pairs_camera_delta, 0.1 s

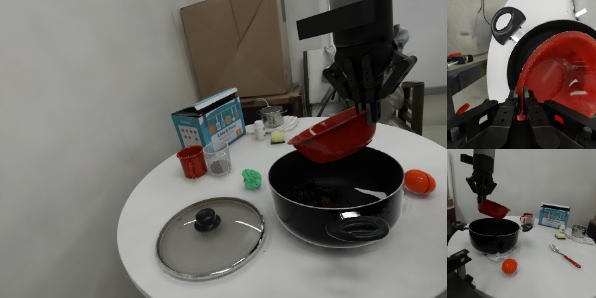R 224 -57 414, 26 91 34, -57 -14 81, 4. Camera 405, -21 -89 -40

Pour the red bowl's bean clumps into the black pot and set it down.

position x=-1 y=-4 z=-1 rotation rx=+0.1 ry=-0.1 rz=+0.1 grip=-4
